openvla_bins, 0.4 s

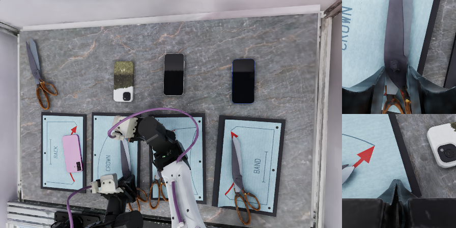R -137 30 695, -79 -27 55, 27 -96 -7, 0. L -158 232 704, 1 -70 71, 97 -18 -19, 31. Camera 681, -19 3 -98

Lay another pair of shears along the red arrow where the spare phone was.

128 128 128 128 128 128 0 128 128 128 128 128 128 38
